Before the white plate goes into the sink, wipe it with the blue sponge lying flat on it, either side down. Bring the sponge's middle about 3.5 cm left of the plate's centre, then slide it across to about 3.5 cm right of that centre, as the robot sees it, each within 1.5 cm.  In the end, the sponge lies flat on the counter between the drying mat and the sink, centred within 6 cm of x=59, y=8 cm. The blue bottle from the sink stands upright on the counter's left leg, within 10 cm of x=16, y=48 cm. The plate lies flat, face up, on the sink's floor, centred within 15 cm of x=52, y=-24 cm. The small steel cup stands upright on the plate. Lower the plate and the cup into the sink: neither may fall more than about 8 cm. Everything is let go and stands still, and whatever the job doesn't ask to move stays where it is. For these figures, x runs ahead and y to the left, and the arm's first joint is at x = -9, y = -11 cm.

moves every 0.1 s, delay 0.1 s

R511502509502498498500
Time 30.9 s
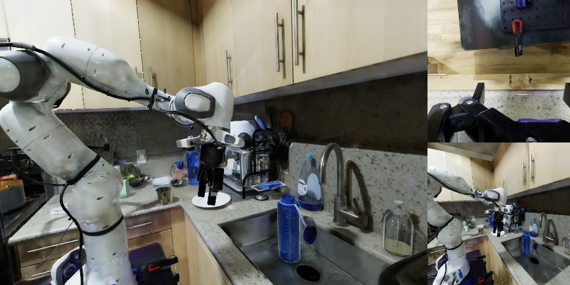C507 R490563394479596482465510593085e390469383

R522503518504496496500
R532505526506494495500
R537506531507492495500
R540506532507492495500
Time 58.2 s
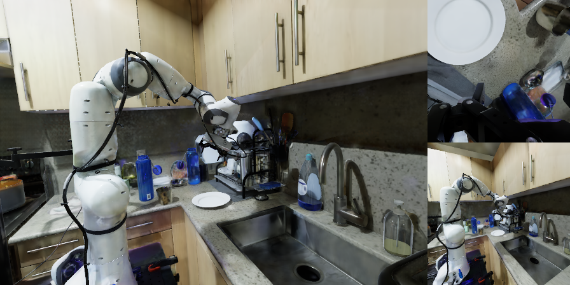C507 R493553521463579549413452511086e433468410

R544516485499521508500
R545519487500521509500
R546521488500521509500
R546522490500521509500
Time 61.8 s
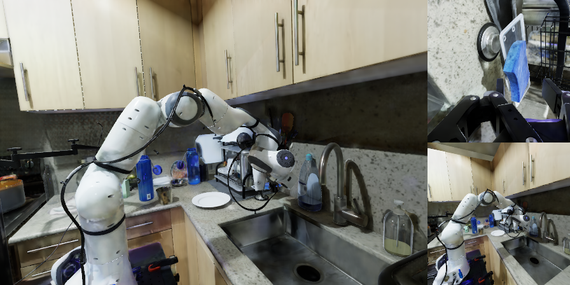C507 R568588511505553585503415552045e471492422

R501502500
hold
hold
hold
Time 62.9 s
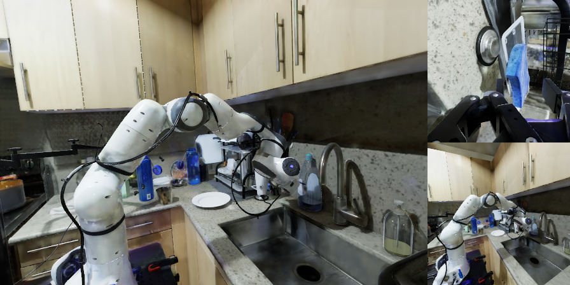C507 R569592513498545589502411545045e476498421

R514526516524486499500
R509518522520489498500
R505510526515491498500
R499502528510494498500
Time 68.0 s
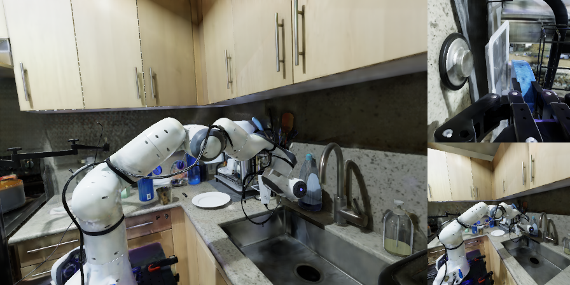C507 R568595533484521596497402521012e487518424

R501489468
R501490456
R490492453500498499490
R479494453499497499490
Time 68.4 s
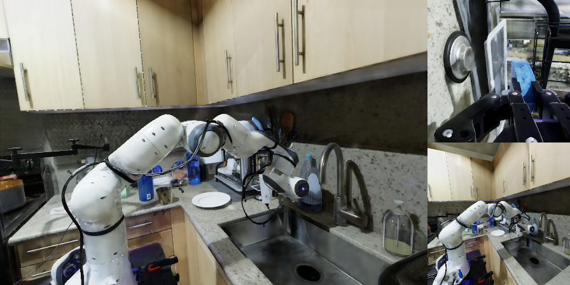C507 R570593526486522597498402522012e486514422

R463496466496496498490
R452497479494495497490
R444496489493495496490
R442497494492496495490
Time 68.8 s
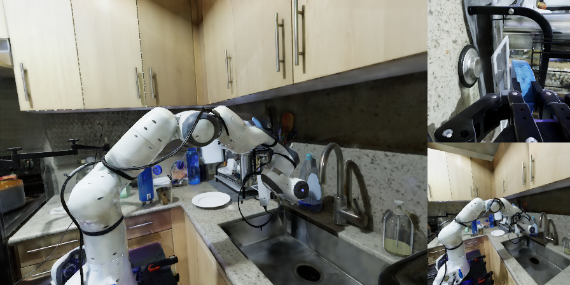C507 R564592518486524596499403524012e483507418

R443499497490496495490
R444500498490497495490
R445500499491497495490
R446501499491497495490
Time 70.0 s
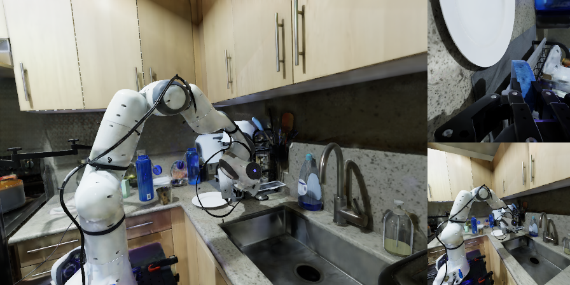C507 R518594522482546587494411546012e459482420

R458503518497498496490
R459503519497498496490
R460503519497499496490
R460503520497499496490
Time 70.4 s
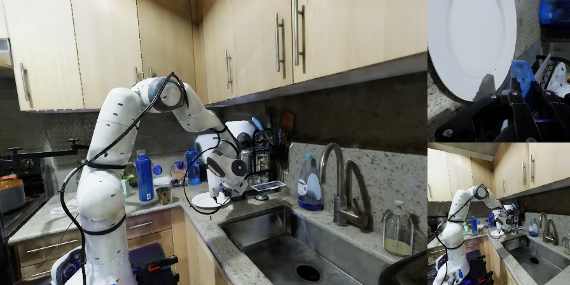C507 R505596528481550584493414550012e454479421

R460503521498498496490
R461502521498498496490
R464502520498498496490
R469502518498498496490
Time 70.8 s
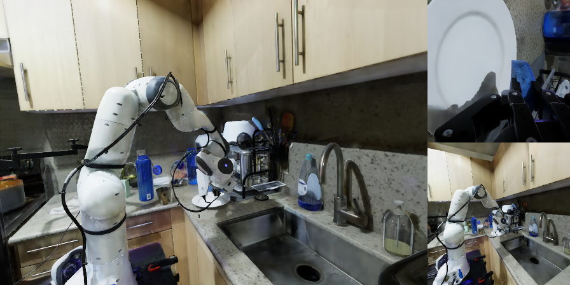C507 R494597533481553583492415553012e450478423

R474501516499498496490
R485499512500498496490
R489498511501498497490
R491498511501499497490
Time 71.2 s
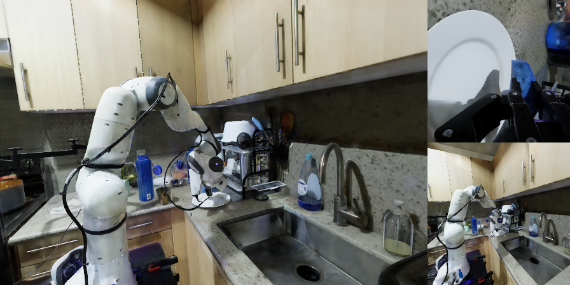C507 R484599537481556580491417556012e446477425

R491498511501499497490
R490498511500499497490
R490498511500498497490
R491498511501498497490
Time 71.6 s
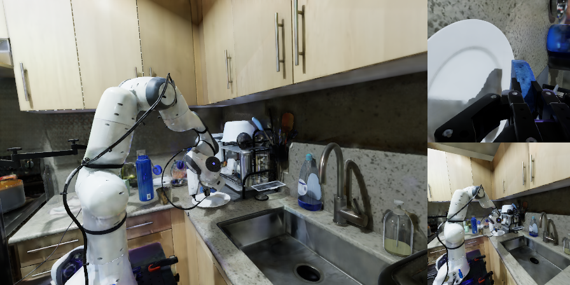C507 R481599538482557580491418556012e446477426

R492497511501498497490
R493498511501499497490
R496497509501499497490
R498497508501498497490
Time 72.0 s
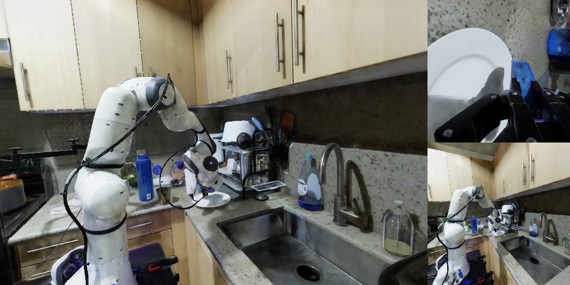C507 R478600539482558580490418557012e445477427

R500497507502498497490
R501496507502498498490
R501496507502498498490
R501496507502498498490
R501496507502499498490
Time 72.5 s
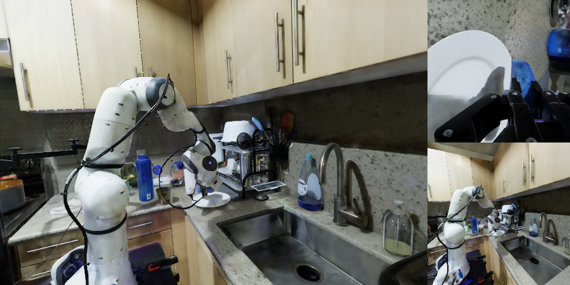C507 R478600539482558579490419557012e445477427

R501497507
R502498506
R502499504
R502501502
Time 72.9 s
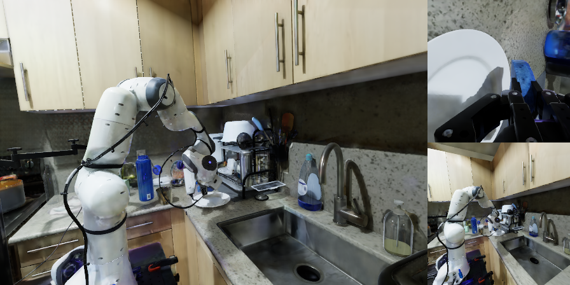C507 R477599541482557580488418556012e445477427

R502502501
R502503500
R501503500
R501503500
R501503500
R501502500
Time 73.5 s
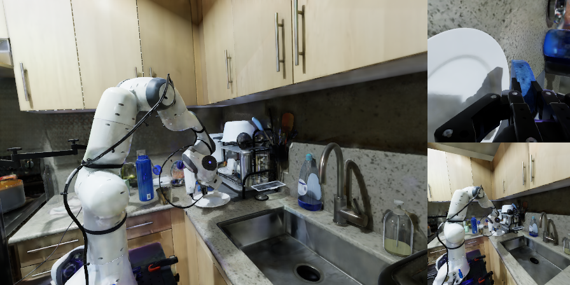C507 R478599541482557580488418556012e445477427

hold
hold
hold
hold
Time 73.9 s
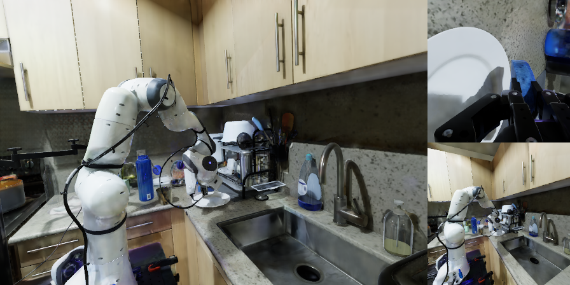C507 R478599541482557580488418556012e445477427

hold
R499507506
R498514512
R498519512
R499523510
R500518506
R500511504
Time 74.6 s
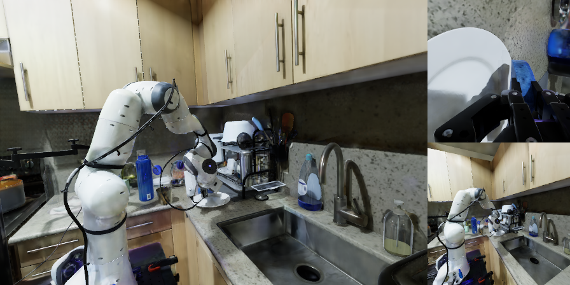C507 R477602543482557580488418555012e448479430

R500509502499500499527
R501510499499500499527
R500515497499500500527
R500517496499499500518
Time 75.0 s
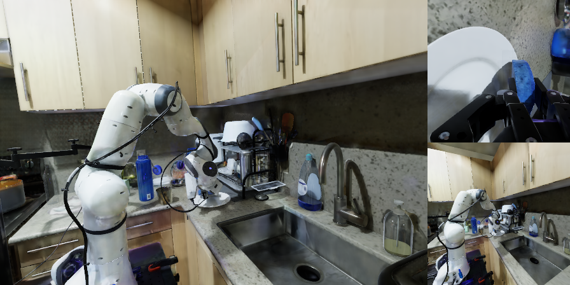C507 R478606544482557580488418556025e450481431

R503514489496499499509
R506510482493500498500
R508503477488499496500
R507498473484498496500
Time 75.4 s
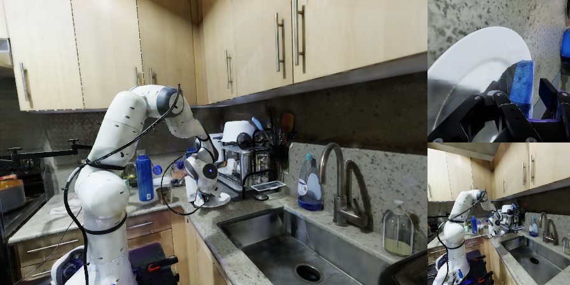C507 R479610541483560578487420559038e451482432

R505491481480497495500
R502485490477496494500
R499483498476495492540
R499482504475496492540
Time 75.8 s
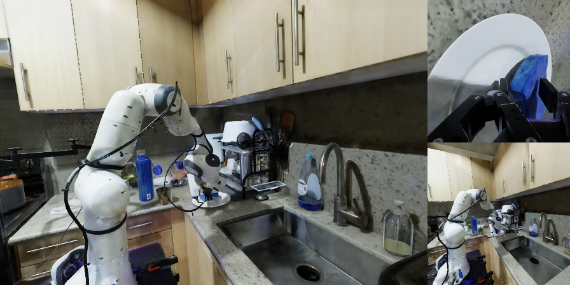C507 R483610537484575564480434572039e448481432

R501483506475496491540
R504486505475497491537
R505487504475497492528
R505488502474497493519
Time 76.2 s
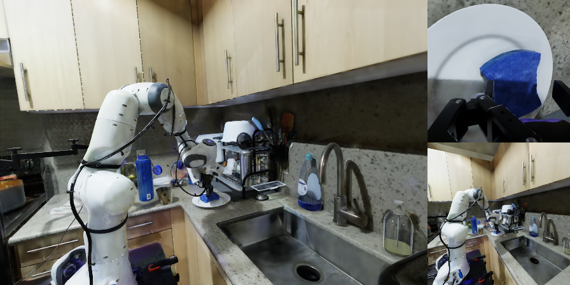C507 R483606541489589544468455583070e442480435

R507489501473497493511
R509490502473497492500
R511493504472497492500
R512494505472497491500
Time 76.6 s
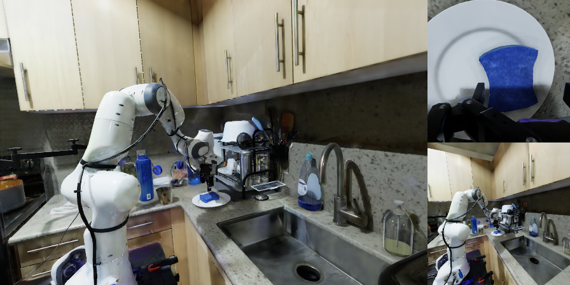C507 R484601543493597522461477589085e438481439

R512498503479499493500
R511501501486501494500
R510503496490502496500
R508502492492503497500
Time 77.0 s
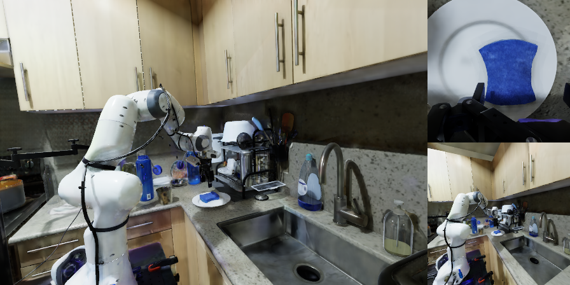C507 R485600546497600506456493590085e437485445

R507499490493503497500
R505498490494503497500
R503497492495502498500
R500498495497501499500
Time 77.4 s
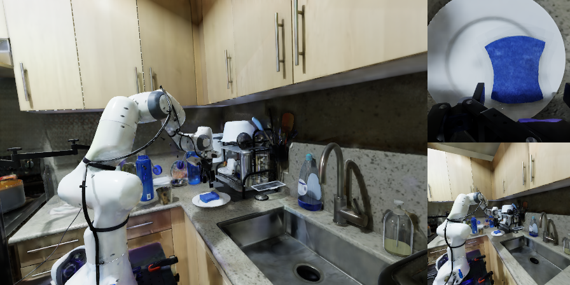C507 R487601545499600502457497590085e437487446

R500500497
hold
hold
hold
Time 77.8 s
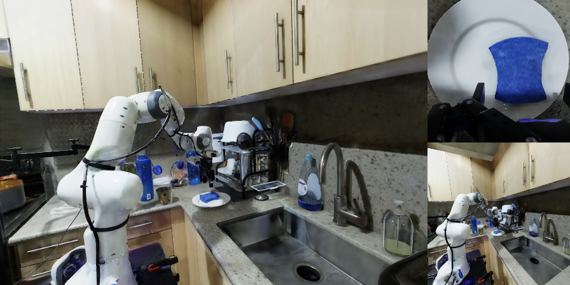C507 R487600544500600500458500591085e436487447

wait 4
R500511503501496500500
R500522505501493500500
R500531506501491500500
R501536509501490500500
R502535509502492500500
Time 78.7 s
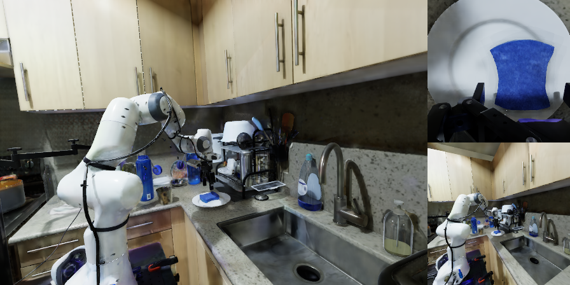C507 R487605543500600498455502589085e437489449

R503531509502494500500
R504526508503496500500
R504523508503497500500
R504515507503497500488
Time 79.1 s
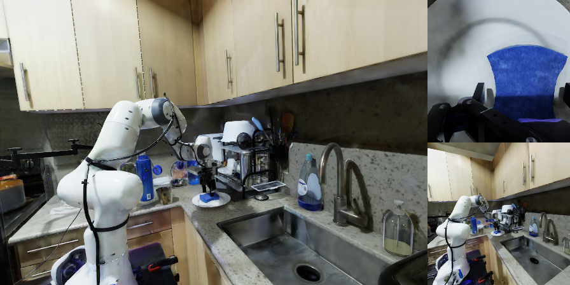C507 R486615544500600497451503587085e438493452

R503509507503497501488
R503503507503498501490
R503500507503498501500
R503499507503498501500
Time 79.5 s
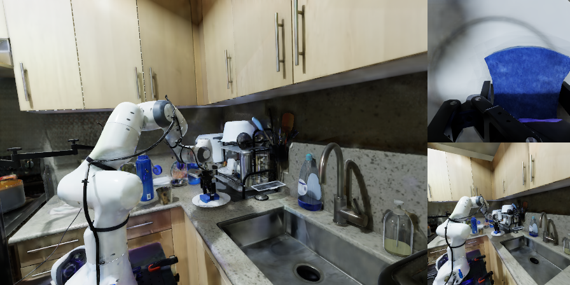C507 R487618544500600497451503587073e439494453

R502500506503498501500
R502500505503498500500
R501501503
hold
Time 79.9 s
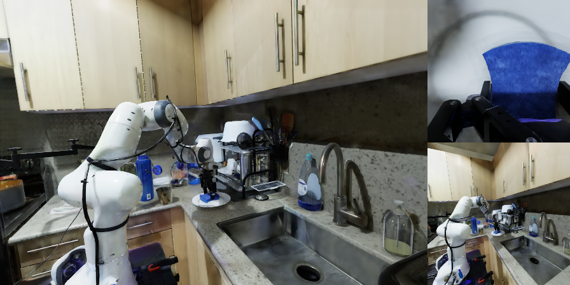C507 R487618546500600499449501586073e439494453

hold
R503502488500503500500
R508504476500507500500
R508503476500507500500
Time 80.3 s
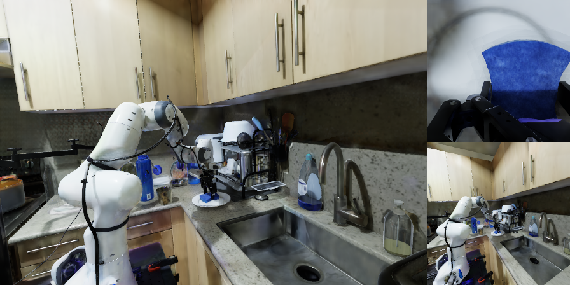C507 R488618546500600500449500586073e440495453

R509500471500507500500
R508495470500506501500
R506492470500505501500
R503492475500504501500
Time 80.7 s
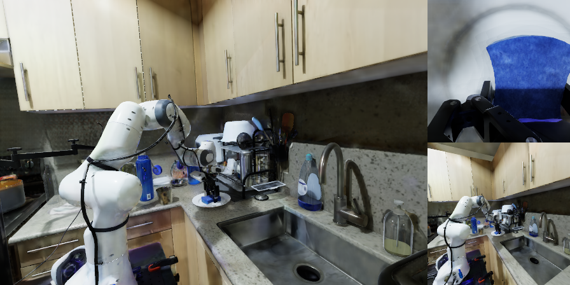C507 R492621541500600500452500588073e441494452

R502491477500503500500
R501491479
R501491480
R501492481
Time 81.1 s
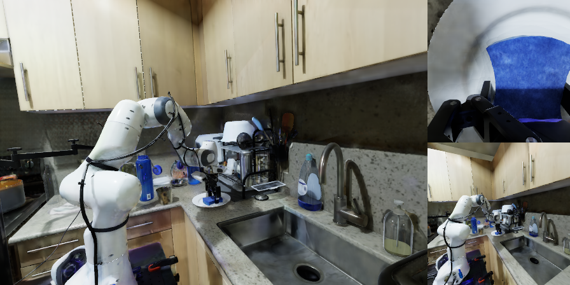C507 R494620535500600500454500589073e442491449

R502492481
R502492481
R503492481
R502492483
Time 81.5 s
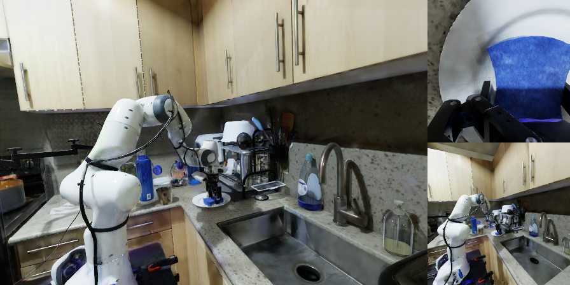C507 R495620533500600500455500589073e442490448

R500492486
R499493489
R498493490
R498494491
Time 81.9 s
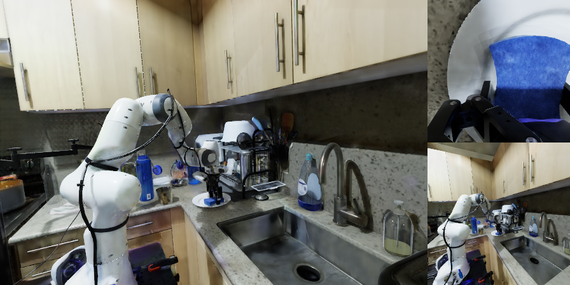C507 R496619531500600500455500589073e442489447

R498494492
R498495494
R497497497
R497499500
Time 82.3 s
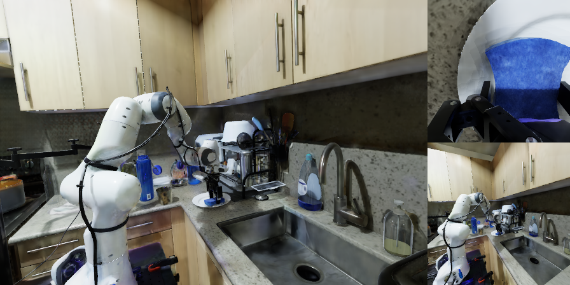C507 R496618529500600500455500589073e442488445

R498501502
R499502503
R500502503
R501502502
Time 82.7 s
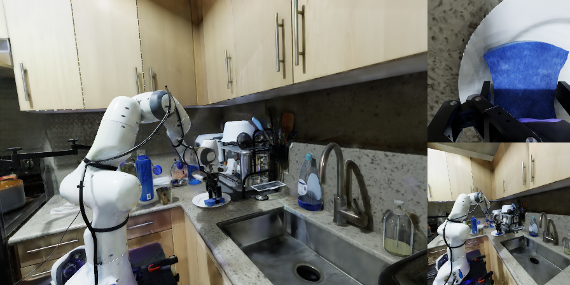C507 R495617528500600500455500589073e441487445

R502502502
R502502502
R502502502
R501502502
R501502502
R501502502
R501502502
R501501502
R501500502
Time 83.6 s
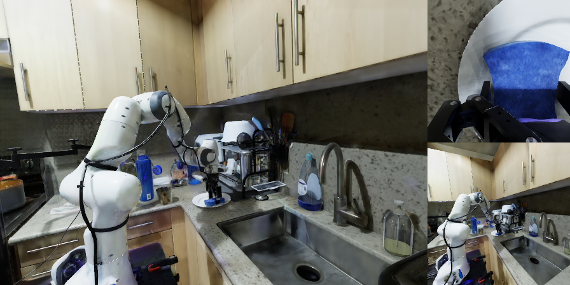C507 R495618528500600500455500589073e441487445

hold
hold
hold
hold
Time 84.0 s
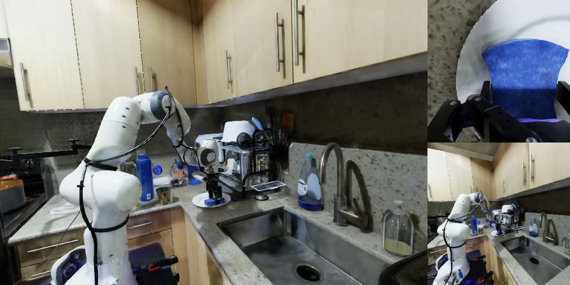C507 R495618529501600500455500589073e441487446

hold
R500500499500500501460
R500500499500500501460
R500500499500500501460
R500500498499500500460
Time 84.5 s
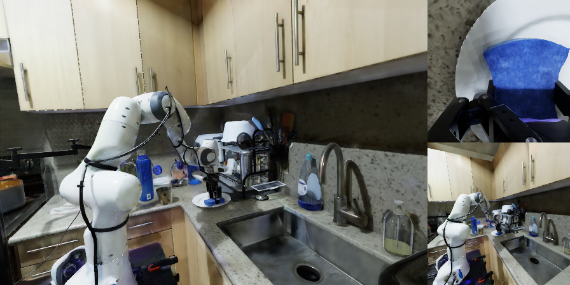C507 R495618529500600501455500589061e441487446

R500501498499500500460
R500500498499500500460
R500500498499500500460
hold
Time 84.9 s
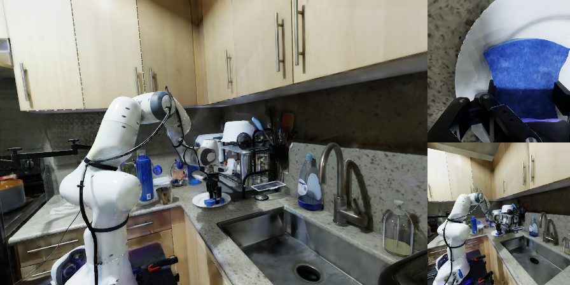C507 R495618529500600501455500589061e441487446

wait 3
R505487497
R510475495
R520471489
R527470482
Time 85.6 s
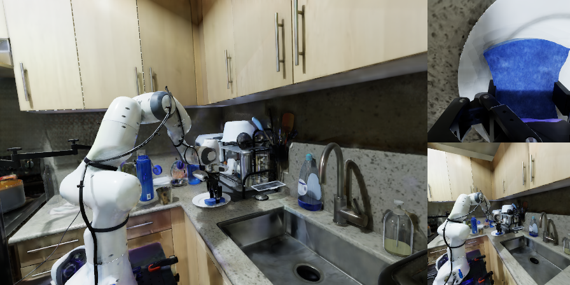C507 R496616529499600499455500590061e441487445

R532476475
R534484471
R534490470
R532494469
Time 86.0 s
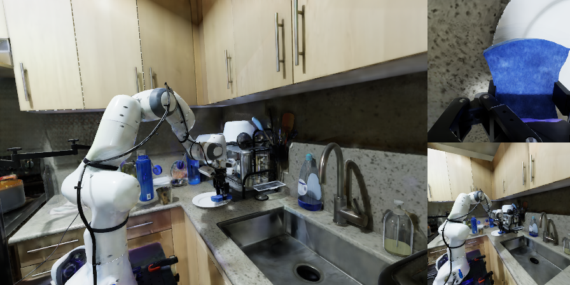C507 R507611522500600500456500590061e444485441

R530494469
R529494470
R531494473
R532494476
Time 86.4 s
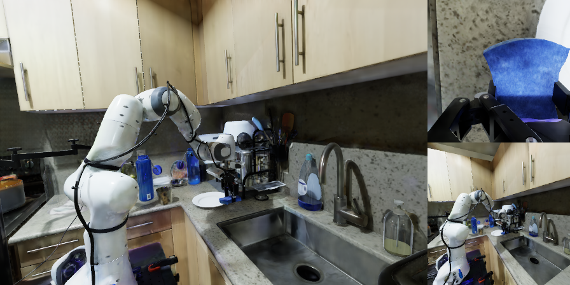C507 R516611515500600499456501590061e447485439

R535494485
R539494495
R541495508
R541498518
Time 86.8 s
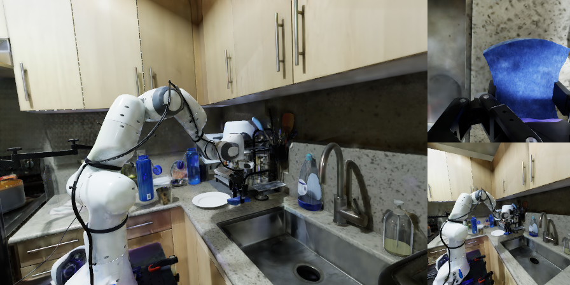C507 R528609507500600499456501590061e451486437

R530501519
R526508520
R523512518
R518511516
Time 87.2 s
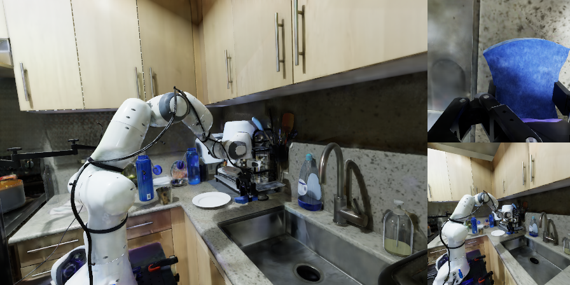C507 R537610509501600498455502589061e456491440

R515513513
R510513510
R507512509
R504508509
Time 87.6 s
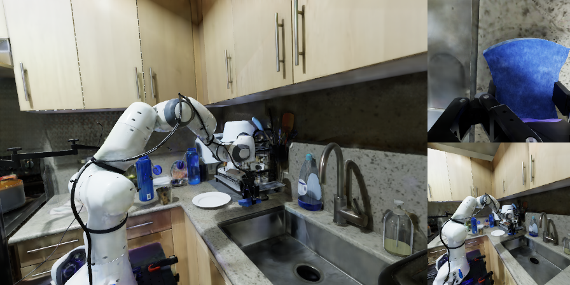C507 R542614511501600497455503589061e459496443

R504506509503500501490
R503505509503500501490
R503506508503500500490
R503507508503500500490
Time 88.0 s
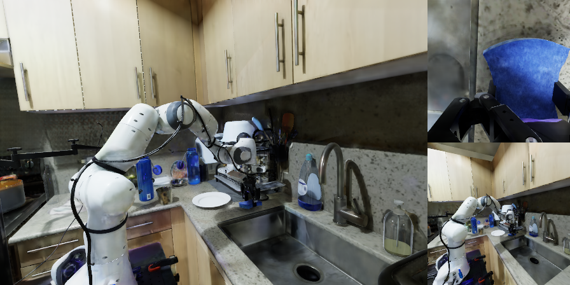C507 R542617511500600497455502589061e460498444

R504507508503500500490
R504505509504500500490
R504502509504500500490
R503500509504500499490
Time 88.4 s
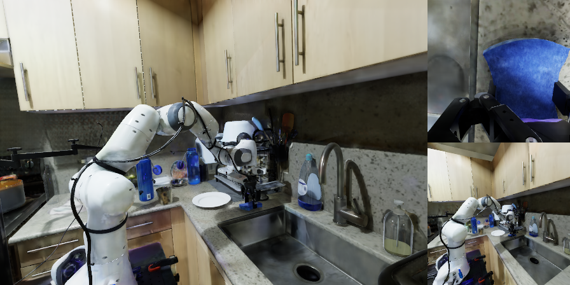C507 R543619510499600497456502590061e461500444

R503500509504499499490
R502500509503499499490
R502500509503500499490
R502500508503500499490
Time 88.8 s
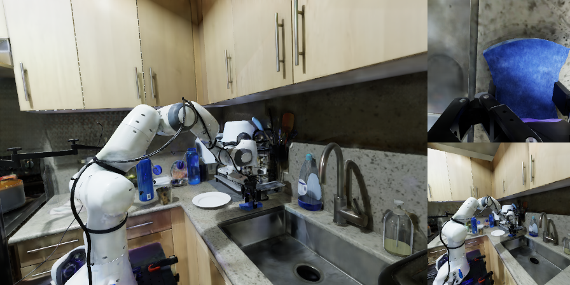C507 R543619511499600498455502589061e461500444

R502500506
R501500503
hold
hold
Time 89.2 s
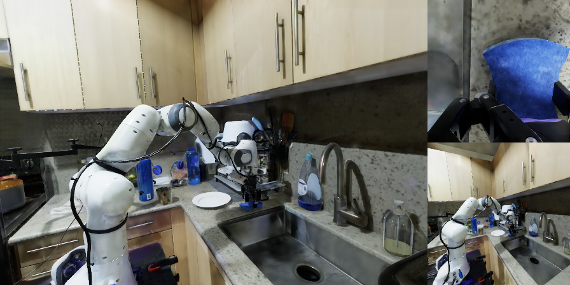C507 R543619513500600500455500589061e461500444

hold
hold
R500500499500500500520
R500500499500500500520
R500500499500500500520
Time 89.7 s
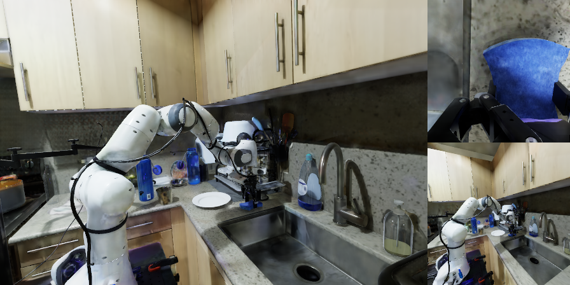C507 R543619513500600500455500589064e461500444

R500500500500500500514
R500500500500500500505
hold
hold
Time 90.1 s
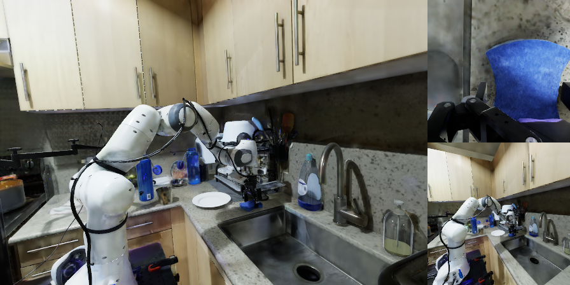C507 R543619513500600500455500589081e461500444

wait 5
R497486498
R494472497
R488463494505501502500
R482458490510503505500
R476466485516504508500
R474475480520505509500
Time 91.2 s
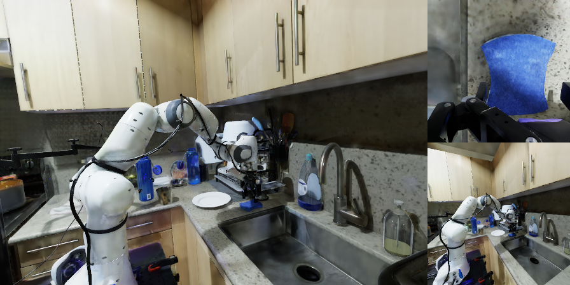C507 R543612514499600507457493590081e460496441

R473485478522505509460
R472490477522505509460
R471492479522505509460
R471491481522506508462
